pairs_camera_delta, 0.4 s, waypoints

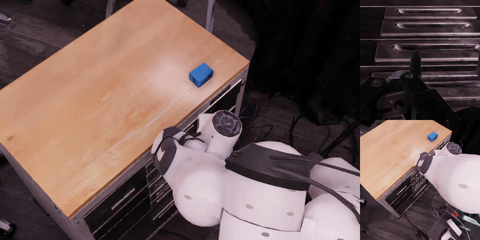R 49 133 1311, -17 36 92, -70 61 -37, 46. Camera 1088, 0 -53 -85

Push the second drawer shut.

done
